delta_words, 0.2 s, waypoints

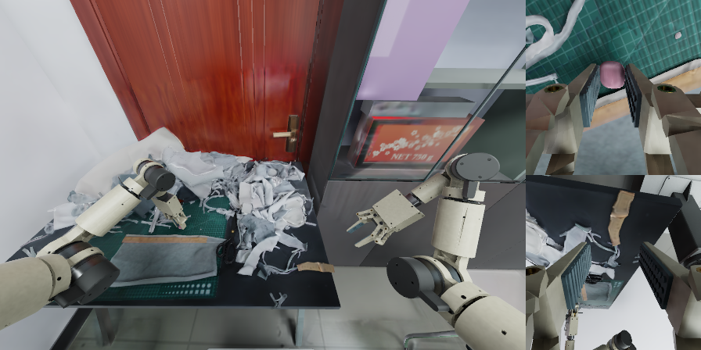R 297 508 316, -58 81 -8, 14 1 -99, 41. L -338 629 444, 3 100 6, 92 0 -40, 21. Base. Camera 675, 0 63 78, 100 -1 0

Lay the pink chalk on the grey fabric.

R right 0 tipaway 0 open 1 L left 18 up 18 near 13 ccw 5 close 8 B500500500
